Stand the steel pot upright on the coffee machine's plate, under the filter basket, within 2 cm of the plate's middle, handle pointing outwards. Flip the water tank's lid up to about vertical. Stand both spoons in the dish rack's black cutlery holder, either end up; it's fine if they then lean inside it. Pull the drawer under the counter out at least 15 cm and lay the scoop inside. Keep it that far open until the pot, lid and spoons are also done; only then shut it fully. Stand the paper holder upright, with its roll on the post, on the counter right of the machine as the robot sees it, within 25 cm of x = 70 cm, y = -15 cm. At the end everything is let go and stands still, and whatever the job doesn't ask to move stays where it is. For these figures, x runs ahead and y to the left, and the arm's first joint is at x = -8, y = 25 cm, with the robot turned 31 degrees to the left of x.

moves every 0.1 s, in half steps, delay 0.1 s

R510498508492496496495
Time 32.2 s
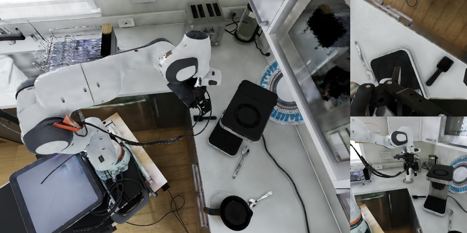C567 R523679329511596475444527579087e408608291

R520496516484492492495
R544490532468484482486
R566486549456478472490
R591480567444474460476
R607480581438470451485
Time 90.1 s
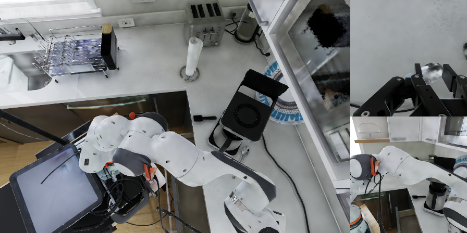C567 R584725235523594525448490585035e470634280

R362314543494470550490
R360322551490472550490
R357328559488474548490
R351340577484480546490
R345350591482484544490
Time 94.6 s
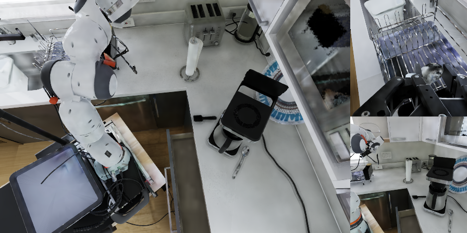C567 R384666452420558514525511596035e423614325

R500494500
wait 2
R500502496
R502502496
R502502496
R502502496
R500502496
R500502496
R500502496
R500502496
hold
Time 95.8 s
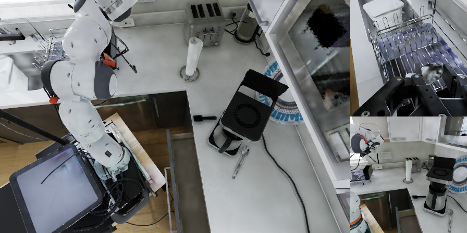C567 R384665453420558514525512596035e423614325

R500500496
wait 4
R500514496
R502526496
R504542494
R504552494
R506558496
R506562498
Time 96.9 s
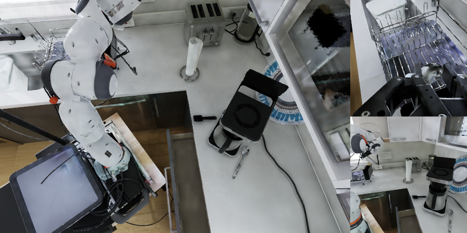C567 R385670451419558512524514596035e423614325

R506566500506502498490
R506568500506502498490
R508574500506502498490
R508578500506502498490
R508580502506502498490
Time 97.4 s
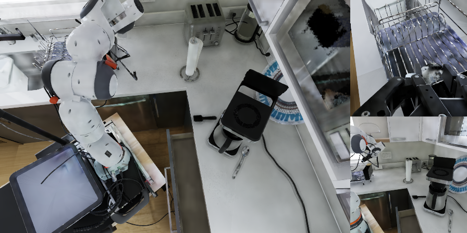C567 R385682449419558512524514596035e423615325

R506582502
R506576504
R504568504
R504556506
R502546508
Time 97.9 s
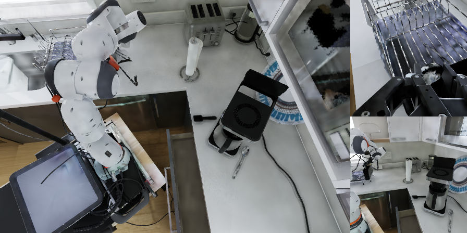C567 R387695447419558513525514596035e424615326

R502538508
R502532510
R500522510
R500516512
R500510514
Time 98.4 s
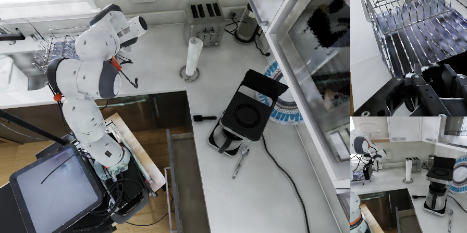C567 R387700446419557513525514596035e425616327

R500508514
R500506514504500498524
R500506514504500498524
R498506512504500498524
R498504510504500498516
